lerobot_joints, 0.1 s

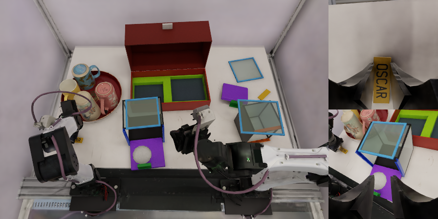R joints 89 57 59 -27 52 39, 125 -21 300, 79 54 -27, 46 -83 -31, 27. L joints 19 83 34 -19 -38 -58, 213 465 18, 4 65 -76, 100 -5 1, 25. Camera -174 9 981, 49 2 -87, 1 -100 -1
{"right_j1.pos": 89.1, "right_j2.pos": 57.0, "right_j3.pos": 58.7, "right_j4.pos": -27.0, "right_j5.pos": 52.0, "right_j6.pos": 39.2, "right_grip.pos": 32, "left_j1.pos": 19.3, "left_j2.pos": 82.9, "left_j3.pos": 33.9, "left_j4.pos": -19.0, "left_j5.pos": -38.0, "left_j6.pos": -58.2, "left_grip.pos": 29}

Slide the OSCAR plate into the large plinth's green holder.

{"right_j1.pos": 88.7, "right_j2.pos": 57.3, "right_j3.pos": 58.4, "right_j4.pos": -26.2, "right_j5.pos": 51.6, "right_j6.pos": 38.8, "right_grip.pos": 34, "left_j1.pos": 19.0, "left_j2.pos": 82.7, "left_j3.pos": 34.1, "left_j4.pos": -20.3, "left_j5.pos": -37.8, "left_j6.pos": -58.7, "left_grip.pos": 0}
